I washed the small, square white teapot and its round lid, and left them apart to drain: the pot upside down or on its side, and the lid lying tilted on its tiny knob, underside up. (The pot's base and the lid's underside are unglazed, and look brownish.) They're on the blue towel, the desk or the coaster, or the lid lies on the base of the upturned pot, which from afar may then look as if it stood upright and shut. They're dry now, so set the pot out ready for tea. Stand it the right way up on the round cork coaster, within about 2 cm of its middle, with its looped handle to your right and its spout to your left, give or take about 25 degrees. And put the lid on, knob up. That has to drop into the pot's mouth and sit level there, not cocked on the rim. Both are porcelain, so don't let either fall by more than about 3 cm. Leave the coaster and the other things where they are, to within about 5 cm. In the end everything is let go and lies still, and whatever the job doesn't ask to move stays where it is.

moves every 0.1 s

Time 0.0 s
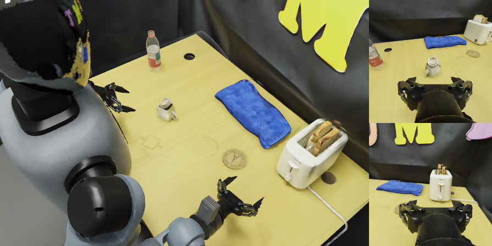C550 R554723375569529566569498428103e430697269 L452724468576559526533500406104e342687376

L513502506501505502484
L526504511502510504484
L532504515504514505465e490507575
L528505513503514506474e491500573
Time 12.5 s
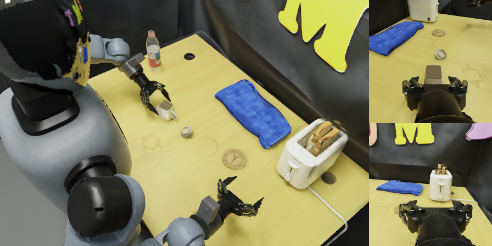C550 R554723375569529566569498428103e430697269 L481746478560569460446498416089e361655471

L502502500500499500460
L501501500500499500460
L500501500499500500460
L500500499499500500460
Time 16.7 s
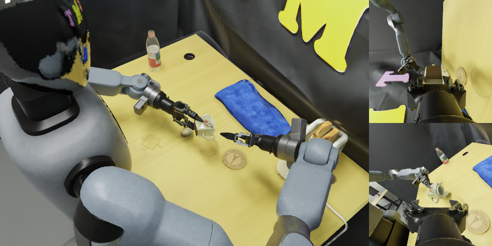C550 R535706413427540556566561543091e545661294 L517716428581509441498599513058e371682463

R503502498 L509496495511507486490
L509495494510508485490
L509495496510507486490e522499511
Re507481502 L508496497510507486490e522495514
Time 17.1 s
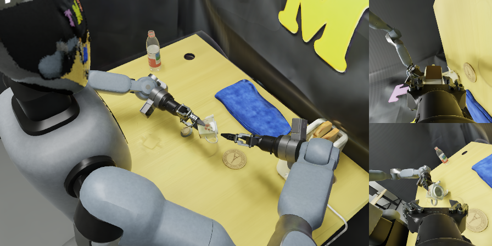C550 R535706413427540556566561543091e546659293 L520715424574502433521594526058e379685464

Re507478502 L506496497511508486490
R502502499 L508497497511507486490
L508496496510507486490
L507496497510507486490
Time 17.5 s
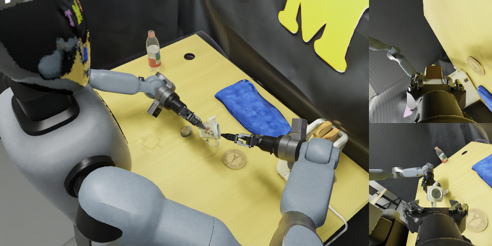C550 R535706413427540555567561543091e547655294 L522714421566499425543583537058e387686467

Re505483503 L505496500506504491490e514498506
Re506481503 L505497500505504492490e513497506
L504497498508506490490
L505497499507504491490
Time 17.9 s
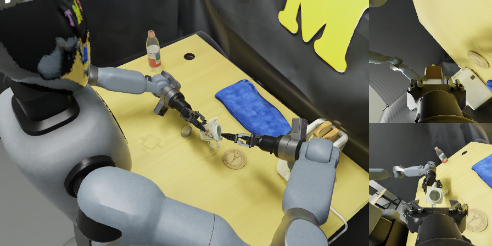C550 R535706413427541555567561543091e549651294 L523714420560499420555573541058e394686468

L505495499507504490490
Re504486504 L504497497509507488490
Re504484504 L504496499506505491490
L504497503502501496490
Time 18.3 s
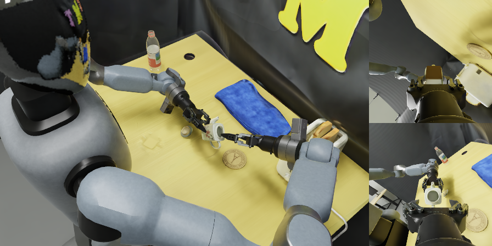C550 R535706413427541556567561543091e549648295 L524714419554499416567561543058e399686469

L501499502
L501498500
L501497500
L501497500
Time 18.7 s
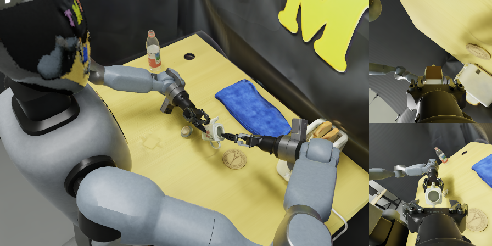C550 R535707413427540556567561542091e549647295 L524714419555499416567561543058e399686469

L501498500
L501498500
hold
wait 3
R491504506501499499500
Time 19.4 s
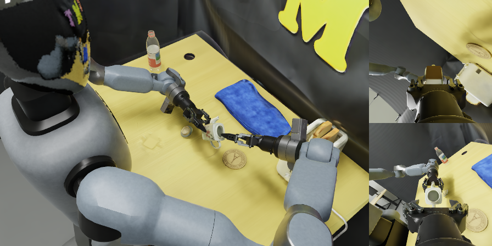C550 R535707413428541556567561543091e549647295 L524713419554499416567561543058e399686469

R485507510
R481508510502498500500
R489504505
R492503505
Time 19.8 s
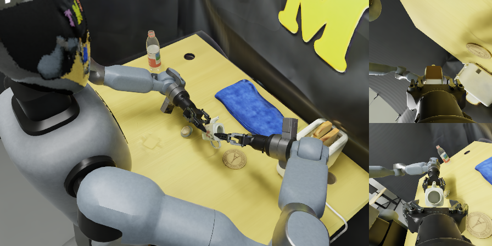C550 R530709416427540555567560545091e549649296 L524713419554499416567561543058e399686469

R492503507501499499500e502496506
R490504506e502496507
R492504504
R495503503
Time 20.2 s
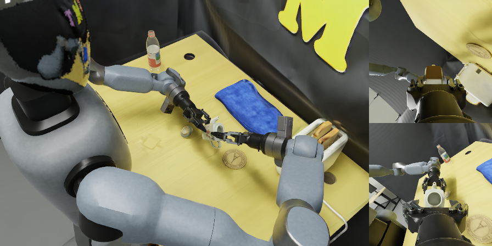C550 R527710418427541555567558546091e550648298 L524713419554499416567561543058e399686469

R495503504
R494503504
R493504504
R495503502
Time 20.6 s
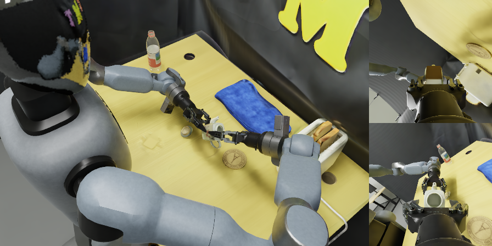C550 R525712420427541555567558546091e550648299 L524713419554499416567561543058e399686469

R497501501501499501460
R499500500501500500460e501496502
R499500500500500500460e501495501
R499500499500500500460
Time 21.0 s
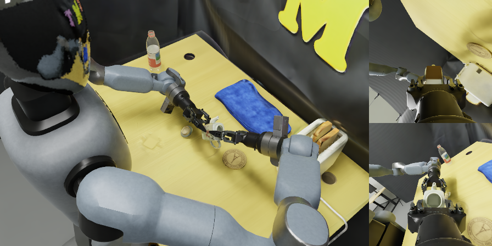C550 R525712420427540556567558546062e550648299 L524713419554498416567560542058e399686469

R499500499500499500460
R499500499500499500460
hold
hold
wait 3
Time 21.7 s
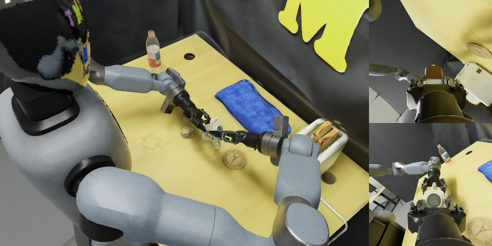C550 R525712420427540555567558546062e550648300 L524713419554499416567560543058e399686469

L500500500500500501533
L500500500500500500533
L500500501500500500529
R500499502 L499501500500500500512
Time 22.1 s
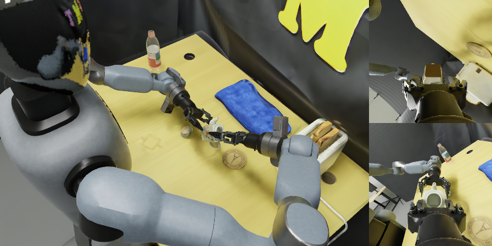C550 R525712419427540555567558547062e550648300 L524713419555499416567561543089e399686469

R500499502
hold
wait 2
L491501512
L483501524
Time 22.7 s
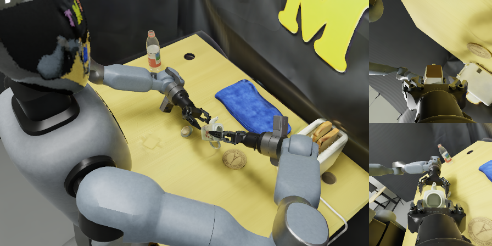C550 R525712420427540555567558547062e550647300 L522713422554498416568561542090e397684469

R509507501498499496490 L481505532503498505500
R518513501497498492490 L482507531506496509500
R526517501496497487490 L485509526509496512491
R530520501495496484490 L487511520509496514491
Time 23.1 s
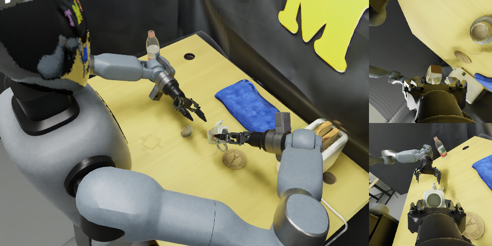C550 R532718420431552550573550547062e551645304 L515717435558514420556565552086e389677473

R528520502495496483490 L490512514510496514488
R526518502495496483490 L490513513510496515492
R524519501494496482490 L491512510510496515490
R522518501494495482490 L492513510510496514493
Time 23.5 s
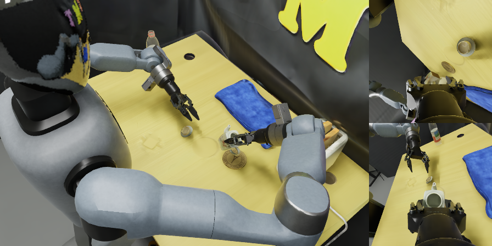C550 R542726421443571541580535549062e553640310 L511724441557539428537567565074e384669476

R518518501495495482490 L493512508510496514490e494479508
R515518501495496482490 L494511508510496514493e498478509
R509517499494496483490 L493511507511496515490
R505516499494495483490 L494511506510496515493
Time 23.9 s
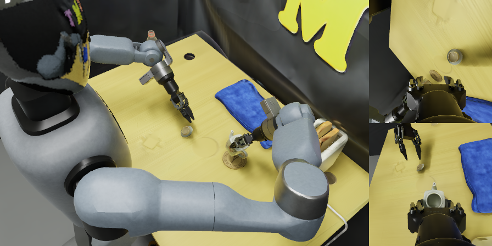C550 R548733421461586532584518552062e553636315 L508730445551560439517563576063e384660479

R503516499494494483490 L494509505510496514490
R501515499495495483490e500482515 L494510508511496515493
R500516499495495484490e499483516 L494508507511497515490
R500518498495495485490 L495507507511497514493
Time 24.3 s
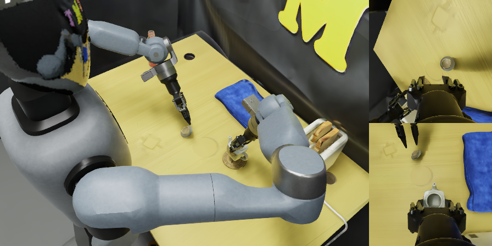C550 R549740421480595523582503556062e553630321 L506734448540578452499553585052e392641486

R500512499497497491490 L497503504507499508495
R500505498499499497490 L497504503507498509500e525469504
R504501498e499487505 L496508505509496514500e535462503
R504501498e499484506 L497506506511497515500
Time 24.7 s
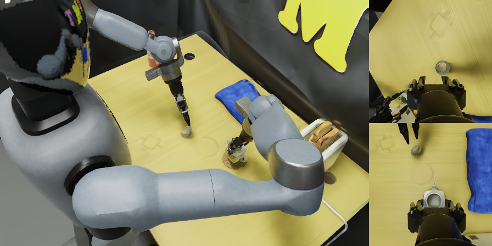C550 R548742421484596522582501558062e553629323 L505737450528589463486542590049e403628487

R504500499 L496505507510497514500
R503500499 L496504504507498509500e528474496
L498503505507498508500
Re498486507 L497505506507497510500
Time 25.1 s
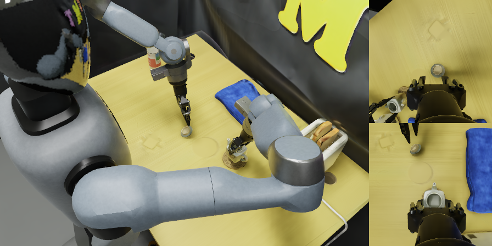C550 R548742420485596522582500558062e552627324 L503739451516595474477529593049e416618485

Re498483509 L498504503507498510500
R503499500 L498504506508497510500e540471486
L498504506508497511500e547468481
L499502508508498509500
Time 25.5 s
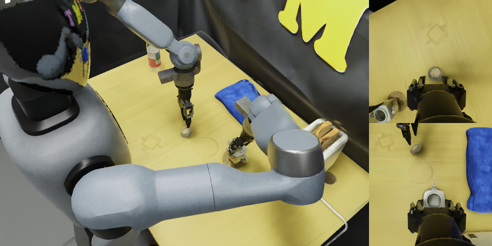C550 R548742420485597521581500558062e552623326 L502740452502599484470516594049e431610481

Re498489507 L500501507504498504500
Re498490507 L499501503
L500500503
Le503497498
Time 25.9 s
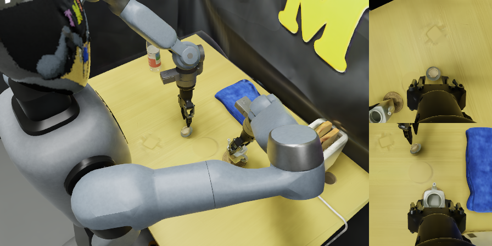C550 R549742420485597521581500558062e552621327 L502741453500599486469514594049e434608479

Le503497498
hold
hold
hold
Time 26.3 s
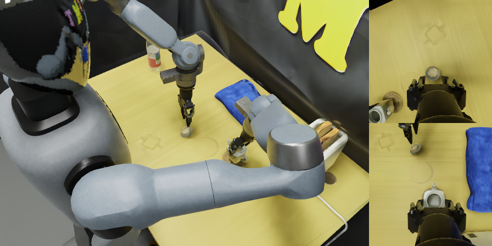C550 R549742420485597521582500558062e551621327 L502741453500599486468514594049e434608479

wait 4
R500503501
R500506502
R500506501
R500506499e498496508
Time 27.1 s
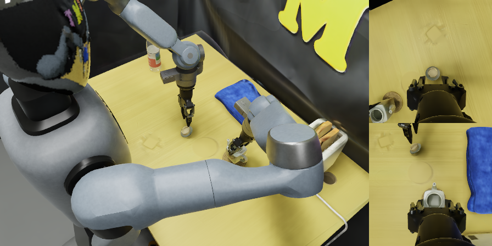C550 R548743421485596522582500558062e551622328 L502741453500599486468514594049e434607479

R501507499e498494510
R503507499
R503506500
R501507500
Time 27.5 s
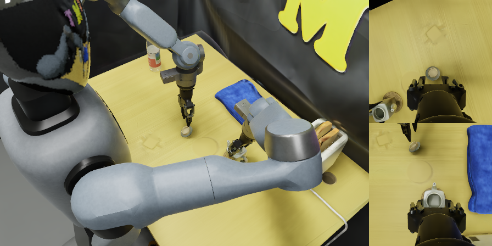C550 R549745421485596522582499558062e551620331 L502741453500599486468514594049e434607479

R500508499
R500500500
R500500500
hold
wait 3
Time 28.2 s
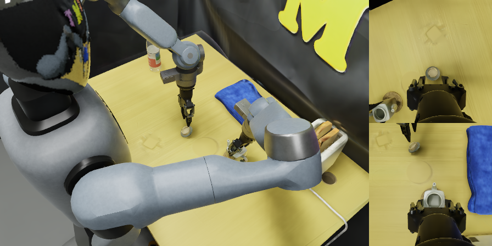C550 R549745422485596522581499558062e551620331 L502741453500599486468514594049e435608479

R500501499500500500527 L500514496
R500501499500500500527 L499529494501500501500
R500501499500500500523 L497530493
R500500499500500500508 L498522497e516505495
